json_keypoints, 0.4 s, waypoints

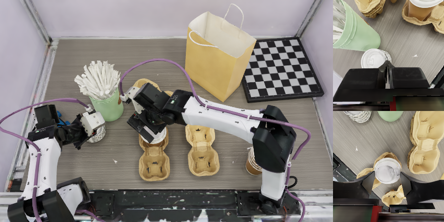R 231 77 120, 31 42 -86, 82 -57 1, 77. L 224 278 94, 51 -58 -64, -84 -49 -23, 2. Camera -176 23 951, 49 0 -87, 0 -100 -1
{"right": {"points": [194.1, 27.2, 222.4, 191.1, 105.0, 119.1, 270.5, 49.8, 120.4]}, "left": {"points": [162.4, 346.8, 170.6, 214.6, 272.2, 91.7, 233.2, 283.1, 96.8]}}

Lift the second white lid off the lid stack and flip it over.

{"right": {"points": [195.8, 28.1, 219.0, 192.4, 104.9, 115.3, 270.7, 50.4, 116.2]}, "left": {"points": [163.9, 346.5, 192.1, 217.5, 272.8, 113.4, 234.9, 283.0, 118.4]}}
